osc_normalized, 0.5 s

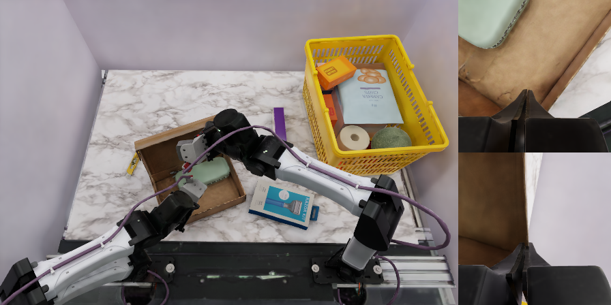R 337 99 268, 57 67 -48, 49 19 85, 2. L 164 177 59, 61 -28 -74, -54 -83 -13, 0. Camera -131 38 983, 48 0 -88, 0 -100 0

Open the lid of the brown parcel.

[0.270, 0.114, -0.088, -0.025, 0.038, 0.000, 1.00, -0.002, 0.002, -0.004, 0.002, 0.002, -0.003, 1.00]
